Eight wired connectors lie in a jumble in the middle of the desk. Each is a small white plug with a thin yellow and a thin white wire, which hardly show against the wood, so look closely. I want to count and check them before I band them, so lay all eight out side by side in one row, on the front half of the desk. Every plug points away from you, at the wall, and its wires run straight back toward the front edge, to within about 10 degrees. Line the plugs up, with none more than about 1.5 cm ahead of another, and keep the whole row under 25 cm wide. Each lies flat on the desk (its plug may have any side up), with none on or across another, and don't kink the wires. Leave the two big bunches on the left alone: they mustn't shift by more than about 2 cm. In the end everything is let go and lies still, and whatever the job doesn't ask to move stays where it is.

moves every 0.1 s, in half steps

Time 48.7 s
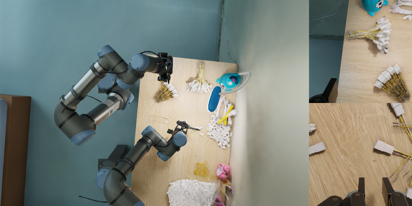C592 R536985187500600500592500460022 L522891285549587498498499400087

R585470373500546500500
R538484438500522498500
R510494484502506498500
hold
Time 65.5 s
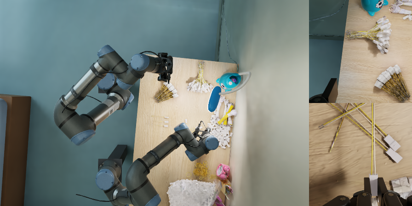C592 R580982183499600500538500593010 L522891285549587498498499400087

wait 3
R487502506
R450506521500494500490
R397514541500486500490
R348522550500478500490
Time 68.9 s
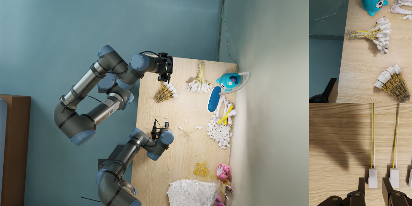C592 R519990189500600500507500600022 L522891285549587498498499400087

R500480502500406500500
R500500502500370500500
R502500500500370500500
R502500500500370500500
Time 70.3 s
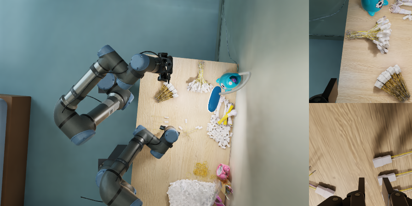C592 R527986194500600500405500532022 L522891285549587498498499400087

R622480559500456500500
R629480556500454500500
R622484547500458500500
R600488534500464500500
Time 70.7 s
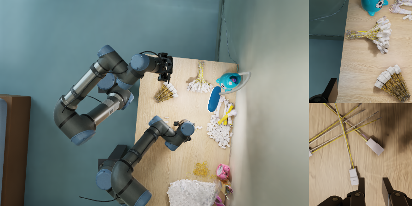C592 R547983203500600500400500508022 L522891285549587498498499400087

R565494519500476500500
R531498508500488500500
R508502501
hold
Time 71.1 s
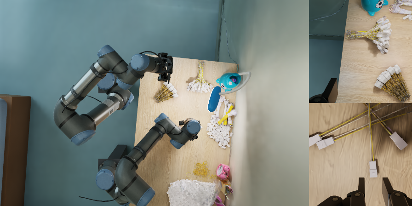C592 R555982206500600500400500497022 L522891285549587498498499400087

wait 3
R498512500498498500500
R498522500496494501500
R496532501494492499500
R494532501494492499500
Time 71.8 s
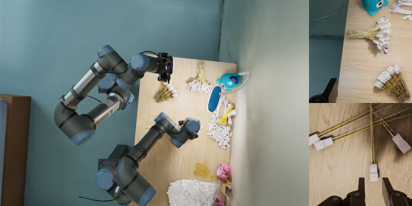C592 R555986206500600498400500494022 L522891285549587498498499400087

R494532501496492499500
R494532501496492501500
R496534501496494501500
R498534500
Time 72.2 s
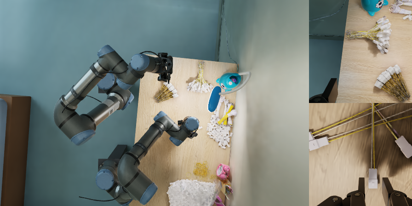C592 R554991206500600495400500491022 L522891285549587498498499400087

R498528500
R498524500
R498516500
R498514500
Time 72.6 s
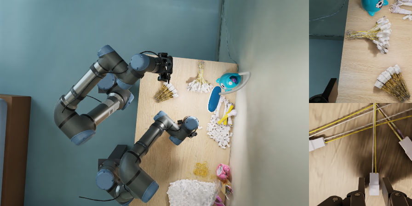C592 R554996206500600495400500490022 L522891285549587498498499400087

R498508500
R498506500
R498502500500500500494
R498502500500500500494
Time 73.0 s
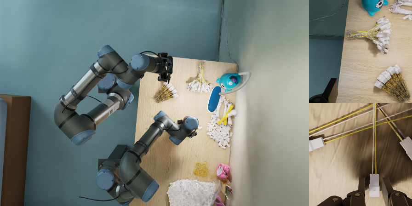C592 R554996206500600495400500490022 L522891285549587498498499400087

R498500500500500500494
hold
hold
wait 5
R500500500500500500483
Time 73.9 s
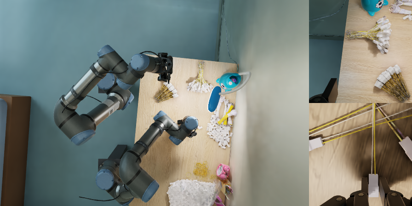C592 R554997206500600495400500490016 L522891285549587498498499400087

R500500500500500500483
R500500500500500500484
R500500500500500500490
R500500500500500500490
R500500500500500500490
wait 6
R500490500
R500482500
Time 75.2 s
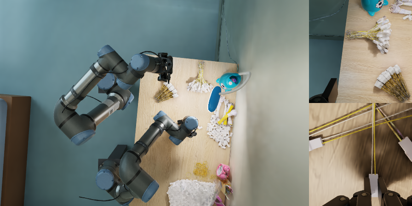C592 R554996206500600495400500490010 L522891285549587498498499400087

R502458502506500501490
R503442504512500500490
R502430502510516501490
R502432500504532499490
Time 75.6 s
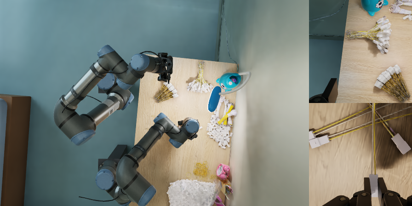C592 R554988206500600500400500492010 L522891285549587498498499400087

R502456500500576500490
R502478502502606500490
R502498500500630500490
R502500500500630500490
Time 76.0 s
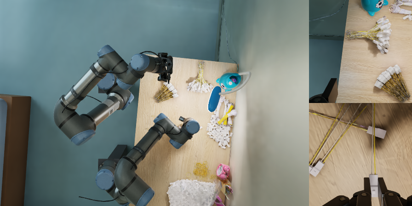C592 R554982206499600500418500557011 L522891285549587498498499400087

R502500500500630500490
R502500502500630498490
R500500502500582500490
R500500500500536500490
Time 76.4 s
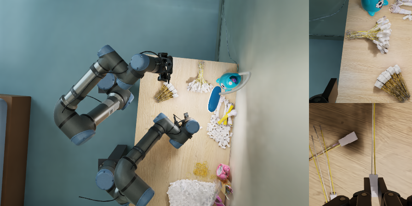C592 R554982206500600500471500596011 L522891285549587498498499400087

hold
hold
hold
R491502495500504500490
R465508481500512500490
